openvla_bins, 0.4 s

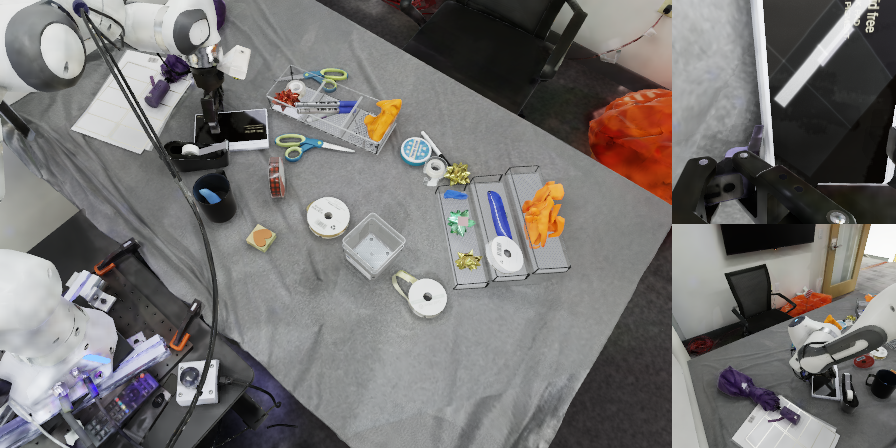R -309 -264 1216, 2 74 67, 3 67 -74, 88. Camera 985, 0 -45 -89

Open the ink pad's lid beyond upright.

128 128 128 128 128 128 254
